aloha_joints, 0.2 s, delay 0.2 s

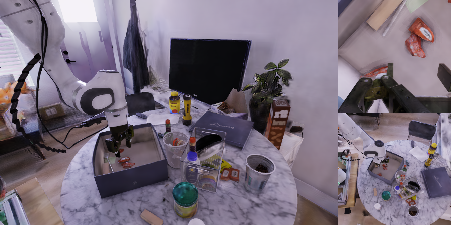R joints 31 14 -16 -147 12 160 79, 431 102 107, -2 1 -100, 97 24 -1, 67. Camera 140 -434 571, 67 59 -45, 65 -76 -4
[0.535, 0.245, -0.272, -2.563, 0.218, 2.794, 1.378, 0.76]

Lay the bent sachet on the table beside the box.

[0.517, 0.354, -0.238, -2.504, 0.265, 2.849, 1.365, 0.77]
